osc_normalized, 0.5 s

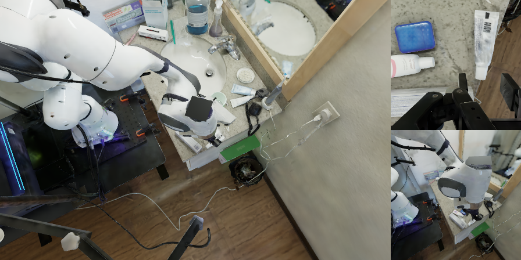R 398 -328 100, 14 -2 -99, 29 -95 6, 39. Camera 240 -510 957, 14 26 -95, 88 -47 0

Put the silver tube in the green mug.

[-0.060, -0.071, -0.052, 0.060, -0.054, -0.106, 0.10]
